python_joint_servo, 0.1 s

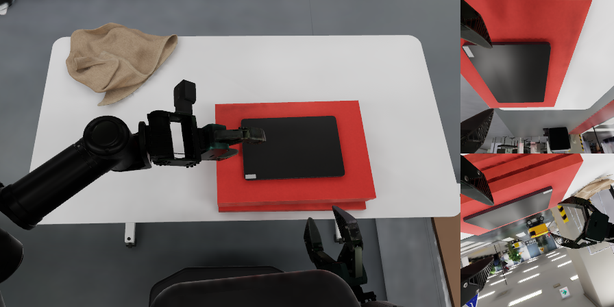R joints -1 -72 85 -145 13 49 -72, 262 -198 181, 98 15 -8, 13 -36 92, 85. L joints -48 41 -63 -99 139 32 33, 410 -68 158, 13 -78 -61, 2 -61 79, 95. Camera 147 15 884, 33 -3 -95, -3 -100 2
right.servo_j([-0.026, -1.258, 1.490, -2.525, 0.223, 0.864, -1.253])
right.gripper.move(0.085)
left.servo_j([-0.831, 0.708, -1.099, -1.736, 2.422, 0.560, 0.572])
left.gripper.move(0.095)

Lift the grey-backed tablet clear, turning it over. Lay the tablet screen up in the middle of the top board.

left.servo_j([-0.825, 0.798, -1.013, -1.804, 2.497, 0.608, 0.630])
left.gripper.move(0.096)
